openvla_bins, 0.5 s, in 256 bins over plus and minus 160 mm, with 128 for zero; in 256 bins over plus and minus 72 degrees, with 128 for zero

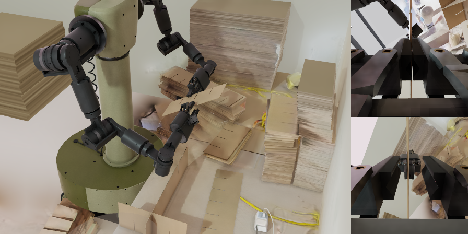R 79 -40 1816, 34 -52 78, 47 81 34, 27. L 71 -99 1955, -35 53 -77, 47 81 34, 1. Camera 1388, 0 -83 -56

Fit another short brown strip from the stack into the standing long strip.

131 121 135 128 128 128 92 128 128 128 128 128 128 0
